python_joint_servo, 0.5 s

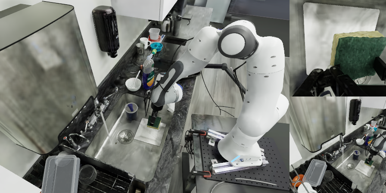R joints -46 27 23 -139 27 163 -46, 455 -146 -27, 14 27 -95, 9 95 29, 60. Camera 422 471 867, 9 -68 -73, -99 -14 0
arm.servo_j([-0.803, 0.470, 0.399, -2.434, 0.475, 2.844, -0.806])
arm.gripper.move(0.060)

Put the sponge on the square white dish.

arm.servo_j([-0.785, 0.675, 0.387, -2.307, 0.445, 2.879, -0.884])
arm.gripper.move(0.021)
